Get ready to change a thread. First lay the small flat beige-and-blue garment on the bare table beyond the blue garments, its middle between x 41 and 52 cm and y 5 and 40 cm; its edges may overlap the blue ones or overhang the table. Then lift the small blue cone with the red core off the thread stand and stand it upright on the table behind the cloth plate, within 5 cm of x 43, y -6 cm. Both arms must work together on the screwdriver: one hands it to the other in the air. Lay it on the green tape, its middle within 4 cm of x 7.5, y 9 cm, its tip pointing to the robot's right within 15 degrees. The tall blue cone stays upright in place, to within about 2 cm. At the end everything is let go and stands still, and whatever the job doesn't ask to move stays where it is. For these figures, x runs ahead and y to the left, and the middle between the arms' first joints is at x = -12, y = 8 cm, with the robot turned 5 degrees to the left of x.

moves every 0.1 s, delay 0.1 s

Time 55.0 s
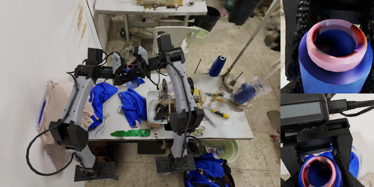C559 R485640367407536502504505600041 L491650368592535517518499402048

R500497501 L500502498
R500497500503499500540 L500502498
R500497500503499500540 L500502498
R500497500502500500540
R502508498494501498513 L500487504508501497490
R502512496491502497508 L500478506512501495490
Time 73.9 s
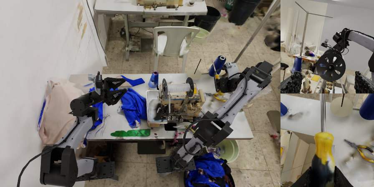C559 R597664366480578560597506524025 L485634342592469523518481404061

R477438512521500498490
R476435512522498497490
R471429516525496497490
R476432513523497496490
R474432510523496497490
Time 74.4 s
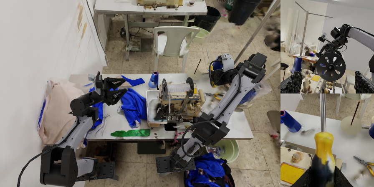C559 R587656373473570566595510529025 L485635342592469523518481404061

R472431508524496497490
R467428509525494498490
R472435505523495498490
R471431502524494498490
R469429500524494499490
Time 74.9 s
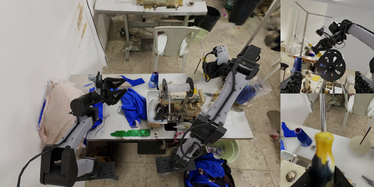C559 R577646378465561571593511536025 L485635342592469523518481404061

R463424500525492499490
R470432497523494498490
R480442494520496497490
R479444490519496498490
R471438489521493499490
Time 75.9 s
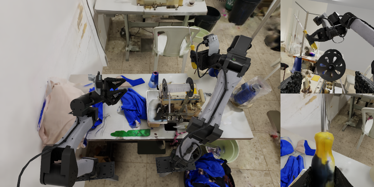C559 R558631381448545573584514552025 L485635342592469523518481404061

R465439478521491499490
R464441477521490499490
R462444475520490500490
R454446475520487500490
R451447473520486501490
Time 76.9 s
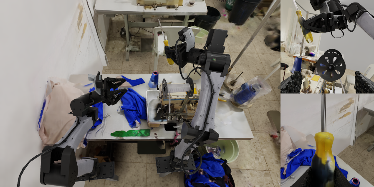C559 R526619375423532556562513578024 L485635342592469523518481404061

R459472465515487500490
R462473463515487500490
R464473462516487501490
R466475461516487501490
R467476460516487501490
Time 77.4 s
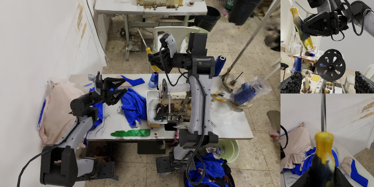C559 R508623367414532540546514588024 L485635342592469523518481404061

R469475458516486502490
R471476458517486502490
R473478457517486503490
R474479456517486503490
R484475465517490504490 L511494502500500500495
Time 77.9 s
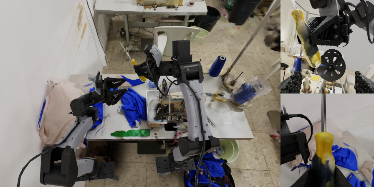C559 R494627355408533523529516594024 L485635342592469523518481404061

R495470476517494504490 L521489505500500500495
R503467484517498505490 L519488505
R505467486517499505490 L516481509502497498500
R505468486516499505490 L513481512502495498500
R505468486516499505490 L512481510502496498500
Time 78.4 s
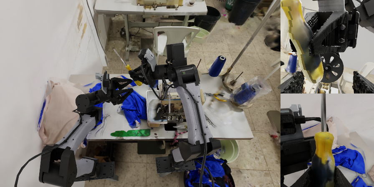C559 R490628351407532518524514596024 L492635342594471520514478403057

R504471486514499504490 L511483510503496498500
R503479491510499503490 L509485510502495498500
R502489498506500501490 L509485509503496498500
R502497504 L505484507503496497500
R502500505 L504483507504496497500
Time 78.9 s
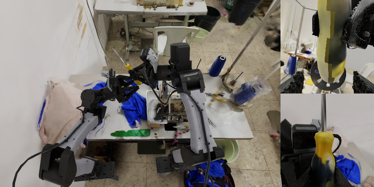C559 R491620346405525519521503598024 L497633344594472521515477404057

R501500504 L504483506504496497500
R501500504 L506482505504497498500
R500500503 L506482505504497498500
R500502503 L505483505504497498500
R500504504 L502485505504497497500
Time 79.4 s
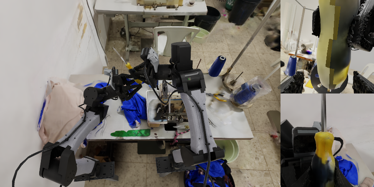C559 R491619346405525520521501598024 L500632345594472521515477404057

R500504504 L499486504504497497500
R500504503 L498485503504497497500
R500502501 L498484502504497497500
L498484502504497497500
L498486501504498498500
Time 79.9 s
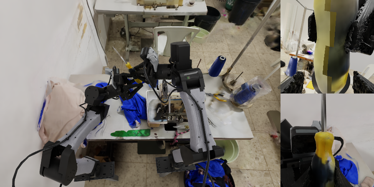C559 R491620347405525520521502598024 L501631346593471523516478404057

L499491500503499499460
L499495500502499499460
L499498500501500500462
L499498500500500500472
L499498499501500500472
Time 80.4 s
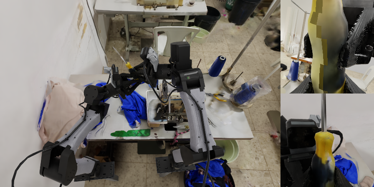C559 R491620347406526521522502598024 L501629347592470523517480404028

L499498499501500500472
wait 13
R501500499499500500537
R501500499499500500536
R500500499499500500530
hold
L500502500
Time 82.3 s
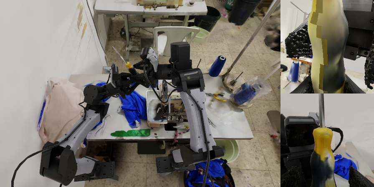C559 R491620347406526521522502598059 L501628347592469523518481403028

L500502500
L500502499
L500502499
L500502500
R510496499 L500502500
R520491499 L500502500
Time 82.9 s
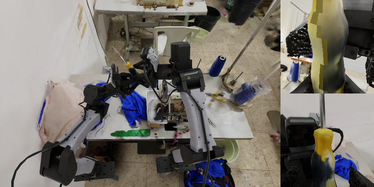C559 R491620347406526521522502598059 L501628347592469523518481403028

R527488501 L490506498
R528492503498499501500 L479510497
R526500509495500501500 L478516505499497504490
R525503513494503502500 L482518512499495508490
R525502519495507502500 L490522520500493514490
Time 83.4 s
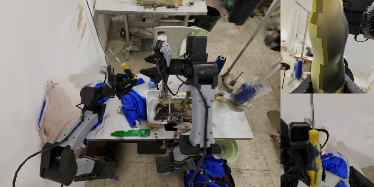C559 R503612349408526529529498596059 L495631348592471525520481404028

R526500524496509503500 L495530528499491519490
R528497528498511503500 L495536532500491523490
R530496532497513503500 L494540531500492526490
R533495534498515503500 L491548525499495529490
R535493536500516503500 L489556519497497531490
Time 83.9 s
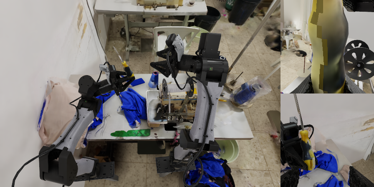C559 R514610356413525542543501590059 L492638357593490536535490407028

R537493535500516503500 L486561507495502531490
R539491535501516503500 L483562497494505531490
R528495529501512502500 L482554481494510528490
R517498522501507501500 L482546468493514525490
R508501516500503501500 L484537458492517520490
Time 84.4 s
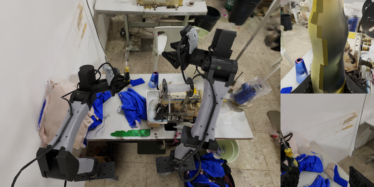C559 R525607365421523557559502581059 L485652359590524538538502408028

R507503514 L487531453491519517490
R506503513 L490530452490519514490
R506503513 L492529453489518513490
R506503512 L493531456488516513490
R505503508 L494532461488514514490
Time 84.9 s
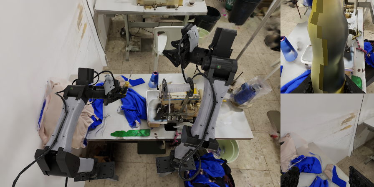C559 R526607367422522558560502580059 L481662346586546521521505402028

R503502504 L495536466488512515490
L497538470487510516490
L500542474487509517490
L502547476486507517490
L500553478485506519490
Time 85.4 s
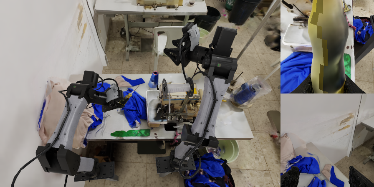C559 R527607369422522559561502579059 L479673338576564509510502401028

L498558479485504521490
L496558480487504523490
L494558480489503524490
L492556482491502525490
R499499498 L490555484492501525490
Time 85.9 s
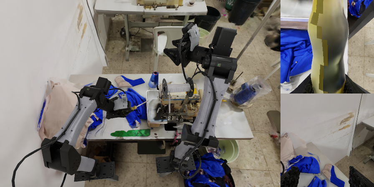C559 R527608369422522559561503579059 L479691332556583498504495400028

R499499498 L487554485494501527490
R499499498 L485554485495501528490
R499499498 L482552485497502528490
R499499498 L479550485499502529490
L476546486501502529490
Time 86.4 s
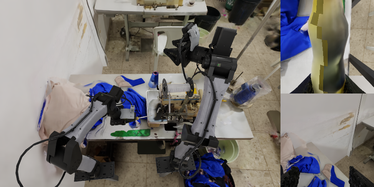C559 R527608369422522559561503579059 L476708328527596496500496400028

L475542486502502529490
L477541489502501525490
L479540490501500521490
L484531492500499515490
L488527493498499510490
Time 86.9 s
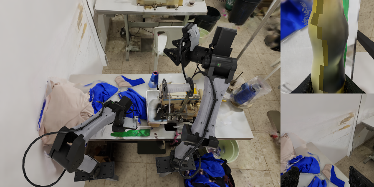C559 R527608369422522559561503579059 L470722325499600502496502400028

L492525493497498506490
L492525491495499505490
L492525488494499505490
L493522489494499504490
L492520488494499504490
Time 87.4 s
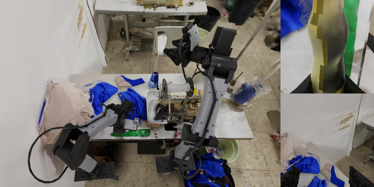C559 R527608369422522559561503579059 L470728326496600504496504400028

L492520487494499505490
L492519487494499505490
L491520486494499505490
L491518486493499505490
L491515485493499505490
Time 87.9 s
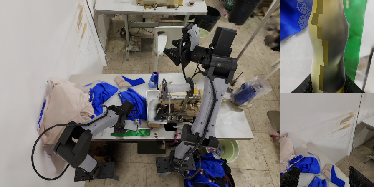C559 R527608369422523559561503579059 L470731327496600505496505400028

L492512486493499504490
L491511485493499504490
L491511484493499505490
L490511484493499505490
L491509486493499505490
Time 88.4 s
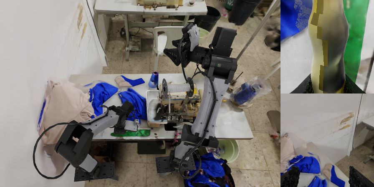C559 R527607368422522559561503579059 L470733326496600504497504400028

L494505489495500503490
L495502491496500502490
L496500493497500502490
L497500494
L498499497
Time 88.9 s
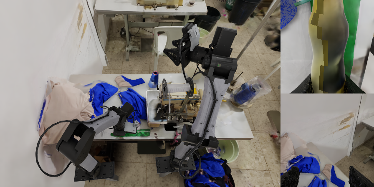C559 R527607368422522559561503579059 L468735324493600500497500400028

hold
hold
hold
hold
hold
L501500501501500500538
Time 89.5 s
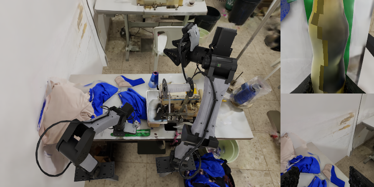C559 R527607368422522559561503579059 L468735323492600499497498400028

L501499501501500500538
L501500501501500500532
hold
hold
hold
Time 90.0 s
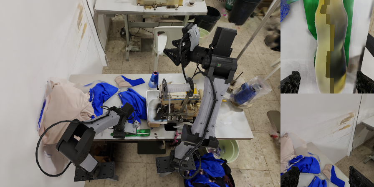C559 R527607368422522559561503579059 L468735323492600499497498400065

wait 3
L501486501500500499500
L501472501500500498500
L502454504500498492500
L503441507501496487500
L503435506500494481500
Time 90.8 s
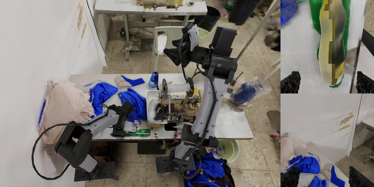C559 R527607368422522559561503579059 L468728324494600500498500400065

L501435503498494478500
L503436500496495476500
L506435499496496474500
L507453495496499480500
L508471492497502486500
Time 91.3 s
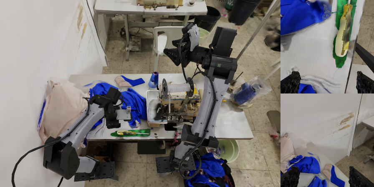C559 R527607368422522559561503579059 L467705329517598505512503401065

L507486490497504492500
L506490494498503493500
L506490497500503494500
L506490499501503494500
L505490501502502495500
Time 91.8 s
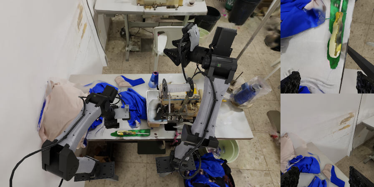C559 R527607368422522559561503579059 L468702327523597500511498401065

L503491502502501496500
L501495501
hold
hold
hold
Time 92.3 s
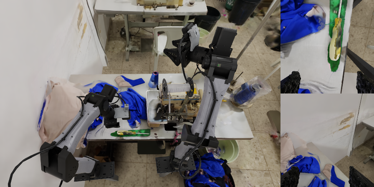C559 R527607368422522559561503579059 L469700327527596502509499400065

hold
hold
hold
hold
hold
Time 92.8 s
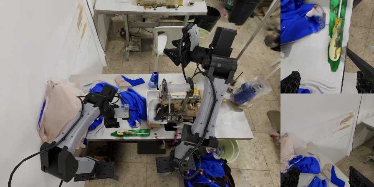C559 R527607368422522559561503579059 L469700327527596502509499400065

hold
hold
hold
hold
hold
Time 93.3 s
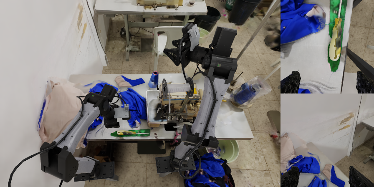C559 R527607368422522559561503579059 L469700327527596502509499400065

hold
hold
hold
hold
hold
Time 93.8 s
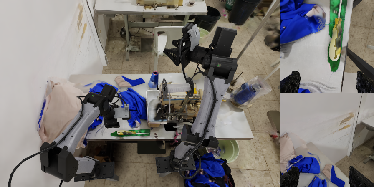C559 R527607368422522559561503579059 L469700327527596502509499400065

done
